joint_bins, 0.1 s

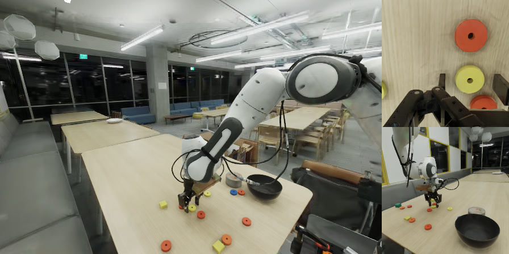R joints 12 35 1 -112 -3 148 16, 601 138 12, 0 -1 -100, 2 100 -1, 60. Camera 168 558 547, 70 -68 -24, -70 -72 -1

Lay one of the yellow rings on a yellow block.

128 127 128 127 128 129 128 61
